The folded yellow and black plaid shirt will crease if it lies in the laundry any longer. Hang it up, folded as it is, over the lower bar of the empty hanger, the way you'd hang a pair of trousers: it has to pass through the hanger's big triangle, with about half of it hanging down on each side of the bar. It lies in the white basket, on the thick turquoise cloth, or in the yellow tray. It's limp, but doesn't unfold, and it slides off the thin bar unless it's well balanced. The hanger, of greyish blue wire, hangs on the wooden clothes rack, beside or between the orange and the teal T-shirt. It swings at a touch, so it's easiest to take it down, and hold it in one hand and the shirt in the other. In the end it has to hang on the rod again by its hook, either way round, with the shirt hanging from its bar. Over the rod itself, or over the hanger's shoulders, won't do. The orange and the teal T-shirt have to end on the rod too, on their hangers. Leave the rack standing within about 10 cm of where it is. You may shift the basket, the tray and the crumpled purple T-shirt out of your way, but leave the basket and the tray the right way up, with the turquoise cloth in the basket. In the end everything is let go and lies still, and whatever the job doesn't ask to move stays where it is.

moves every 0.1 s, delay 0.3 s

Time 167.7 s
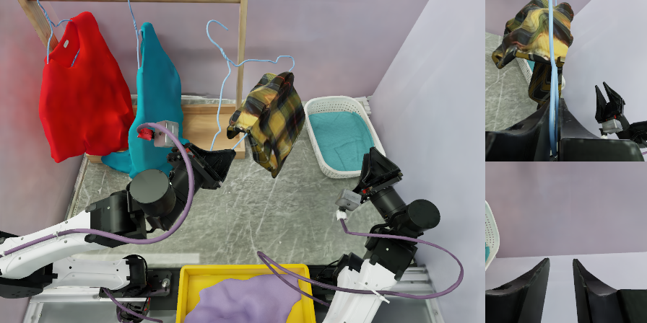C558 R581650351457493590502400494029 L498630336546499589568436464004

L465509503508477527497
L468512509508477528498
L474517520508479529498
L480526528507481532498
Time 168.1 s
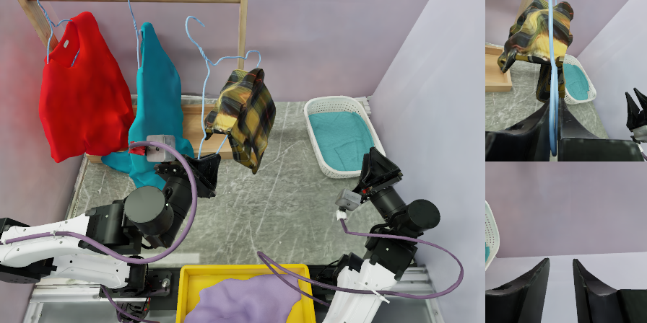C558 R581650351457493590502400494029 L489629333529498596584453474004

L486529536507484532498
L492528536506489529498
L501527531505494526498
L510524520503500522498
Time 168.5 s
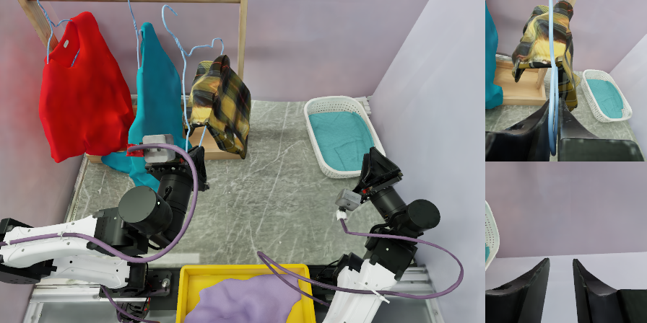C558 R581650351457493590502400494029 L480630341508495600595469491004

L514523516502503521498
L515523515502504519498
L513524516501503519498
L513525514501503518498
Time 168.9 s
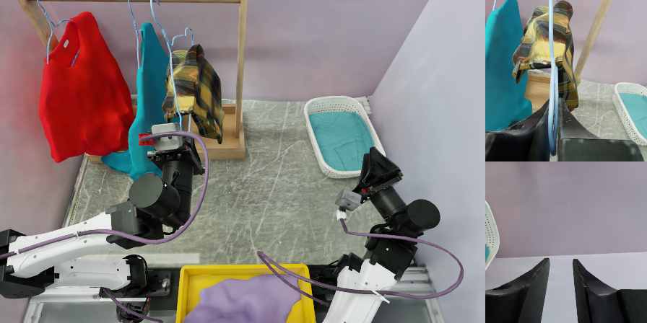C558 R581650351457493590502400494029 L477632349497492600598479501004

L513523512500503518498
L513523509500504516498
L512522509500504516498
L512523510499504516498
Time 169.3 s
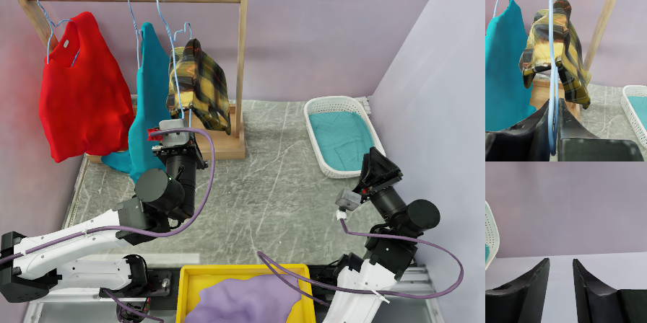C558 R581650351457493590502400494029 L476633353496489599599485503004

L512523511499503516498
L512523509499503515498
L513522506499504514498
L512522504498505513498
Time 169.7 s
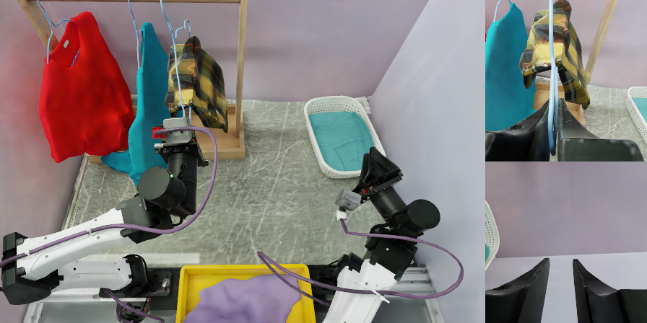C558 R581650351457493590502400494029 L476634356495488599599488504004

L512521503498505513498
L511521503498504513498
L511521503498504512498
L510519502498504511498
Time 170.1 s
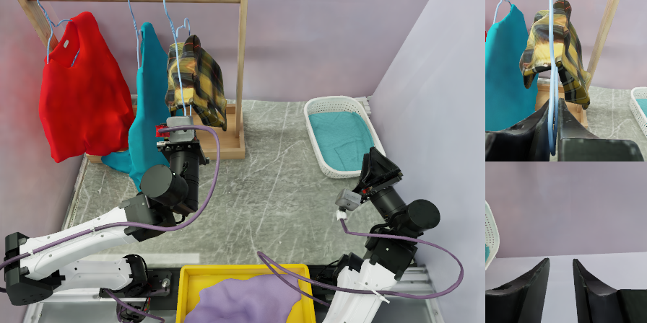C558 R581650351457493590502400494029 L476634356495487599599489504004

L507513502498503508498
L504507501499501505498
L501504500
L499502500
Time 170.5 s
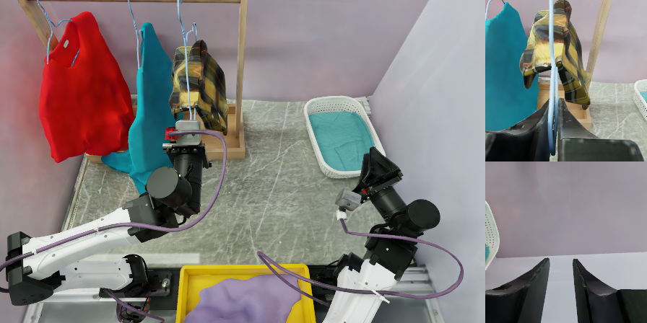C558 R581650351457493590502400494029 L479638357499488599600498500004

hold
L498499499
L498498499
L498498499
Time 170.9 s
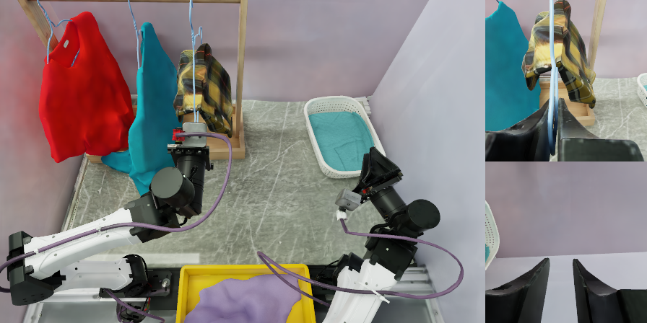C558 R581650351457493590502400494029 L479640357501489599600502500004

L498498499
L498498499
L498498500
L498498500
L498499500
hold
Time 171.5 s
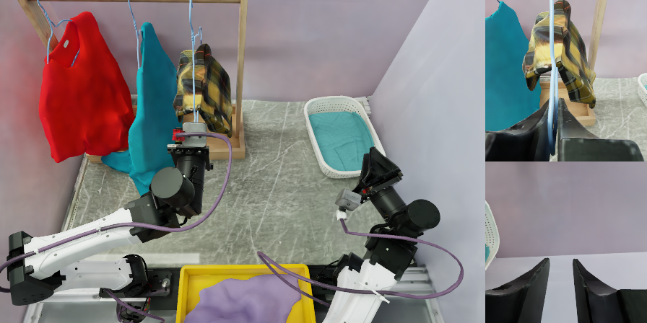C558 R581650351457493590502400494029 L479640357500489599600501500004

hold
hold
hold
hold
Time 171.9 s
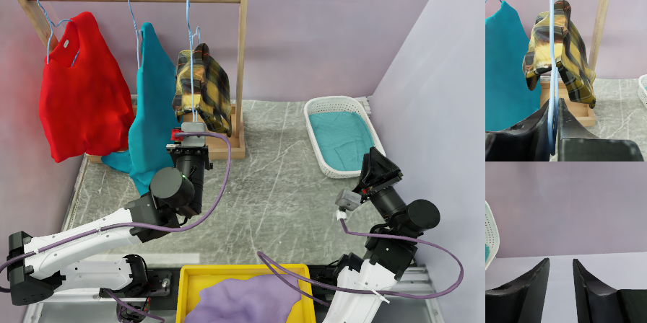C558 R581650351457493590502400494029 L479639357499489599600500501004

L500500506
L500500512
L500501527499501500498
L502501538
L506500533498504500498
L509495534499506499498
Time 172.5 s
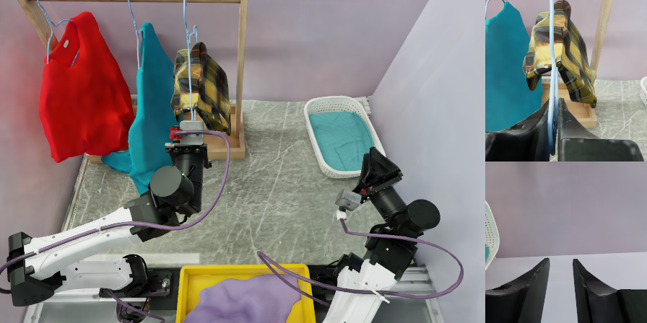C558 R581650351457493590502400494029 L477640360496489599600500504004

L510491535500507497498
L509489533501507496498
L505489537501505496498
L506488538501506496498
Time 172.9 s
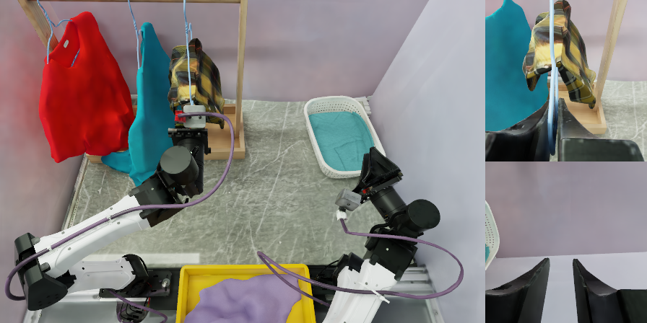C558 R581650351457493590502400494029 L477643372496492600600504505004

L506485531502505496498
L505489529503504495498
L505494525503504495498
L504502521503504495498
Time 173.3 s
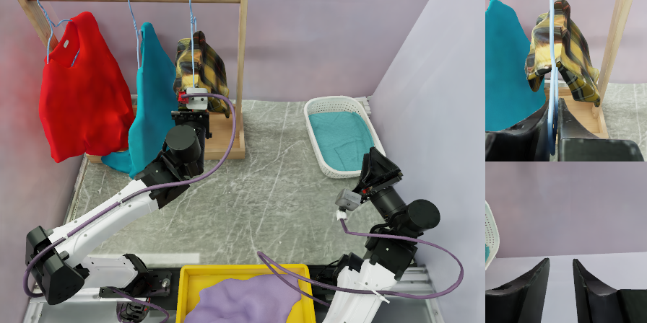C558 R581650351457493590502400494029 L476644384496494600600504504004

L503506515503503495498
L503501507505502494498
L502501503506502493498
L501501502505501493498
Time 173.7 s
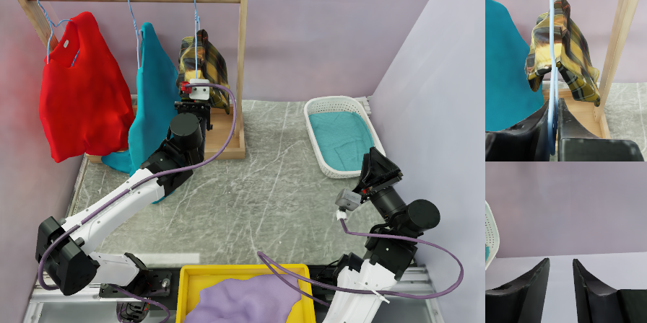C558 R581650351457493590502400494029 L477649391498496600600506502004

L500500502505501494498
L499501502504500494498
L499503501503500495498
L498503501502500496498
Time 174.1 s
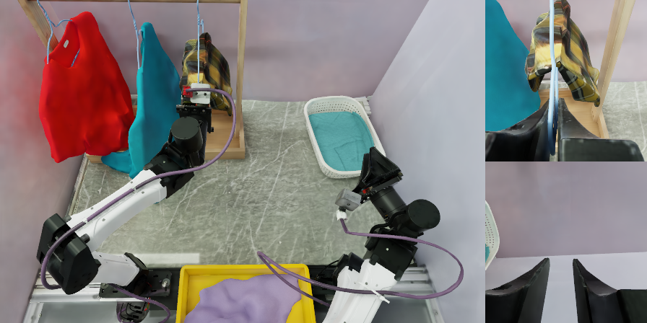C558 R581650351457493590502400494029 L478652391500494600600504500004

L498506501501499497498
L498509501
L497510501
L497510501
